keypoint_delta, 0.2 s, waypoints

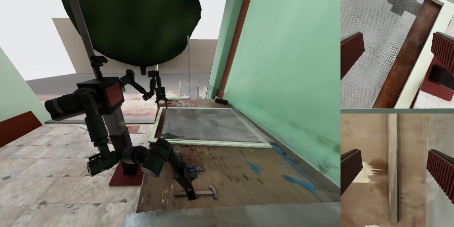R 125 593 243, 42 91 1, 2 0 -100, 74. L -75 448 883, 15 89 -42, -92 -3 -38, 76. Camera 674, 0 50 87, 100 0 0

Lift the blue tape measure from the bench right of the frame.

R501500502496501505500501496 L500500500495500498504500501
